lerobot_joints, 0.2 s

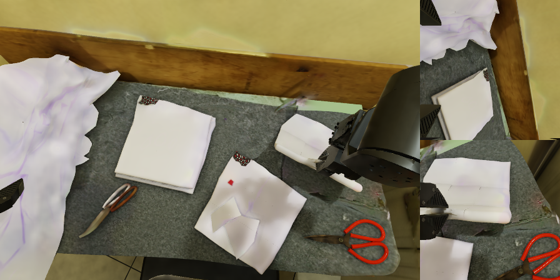R joints 31 -147 -30 -126 73 -54 3, 375 -241 157, 20 -8 -98, -91 35 -22, 9. L joints 38 26 81 -147 26 65 -74, 266 442 238, 73 -32 -60, -41 -91 0, 108. Camera 157 12 758, 38 4 -92, 11 -99 0
{"right_j1.pos": 30.5, "right_j2.pos": -147.5, "right_j3.pos": -30.4, "right_j4.pos": -125.5, "right_j5.pos": 72.8, "right_j6.pos": -54.1, "right_j7.pos": 3.2, "right_grip.pos": 8, "left_j1.pos": 37.8, "left_j2.pos": 26.3, "left_j3.pos": 81.1, "left_j4.pos": -147.2, "left_j5.pos": 25.9, "left_j6.pos": 65.5, "left_j7.pos": -74.1, "left_grip.pos": 100}

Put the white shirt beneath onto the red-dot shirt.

{"right_j1.pos": 30.8, "right_j2.pos": -155.6, "right_j3.pos": -34.1, "right_j4.pos": -116.5, "right_j5.pos": 59.8, "right_j6.pos": -56.4, "right_j7.pos": 4.6, "right_grip.pos": 0, "left_j1.pos": 37.8, "left_j2.pos": 26.3, "left_j3.pos": 81.1, "left_j4.pos": -147.2, "left_j5.pos": 25.9, "left_j6.pos": 65.5, "left_j7.pos": -74.1, "left_grip.pos": 100}
